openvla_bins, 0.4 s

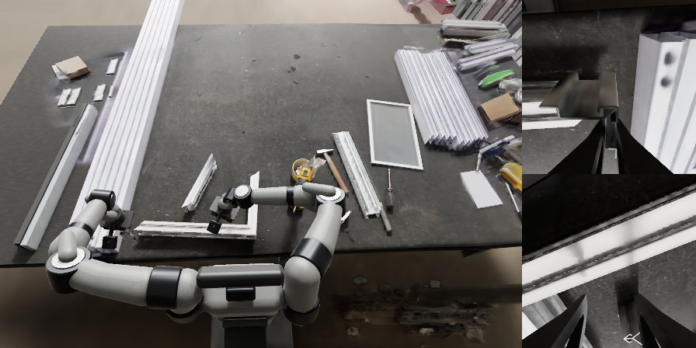R -146 177 1162, -11 55 83, -92 -38 13, 41. L -523 203 1097, -13 51 85, -99 -8 -10, 9. Camera 1194, 1 -52 -85

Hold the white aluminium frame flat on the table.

128 132 127 122 153 178 137 128 128 128 128 128 128 0
